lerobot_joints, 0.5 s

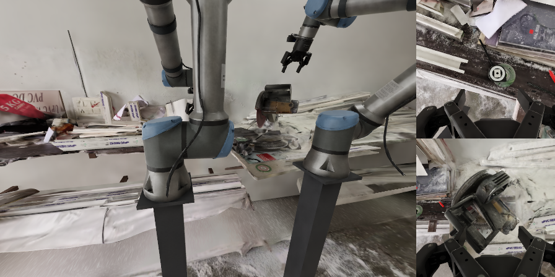R joints -72 -53 -113 -77 82 15, 368 -373 418, 46 -1 -89, -1 -100 0, 87. L joints -98 -86 -129 -37 99 -25, 452 155 157, 33 11 -94, 30 -95 0, 87. Camera -453 258 312, 94 -18 -29, -19 -98 -1
{"right_j1.pos": -72.2, "right_j2.pos": -53.2, "right_j3.pos": -112.6, "right_j4.pos": -77.5, "right_j5.pos": 81.7, "right_j6.pos": 15.3, "right_grip.pos": 100, "left_j1.pos": -97.5, "left_j2.pos": -85.7, "left_j3.pos": -128.9, "left_j4.pos": -36.6, "left_j5.pos": 98.8, "left_j6.pos": -24.7, "left_grip.pos": 100}

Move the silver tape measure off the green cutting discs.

{"right_j1.pos": -72.2, "right_j2.pos": -53.2, "right_j3.pos": -112.6, "right_j4.pos": -77.5, "right_j5.pos": 81.7, "right_j6.pos": 15.3, "right_grip.pos": 100, "left_j1.pos": -99.6, "left_j2.pos": -101.4, "left_j3.pos": -129.3, "left_j4.pos": -21.7, "left_j5.pos": 99.7, "left_j6.pos": -28.8, "left_grip.pos": 100}
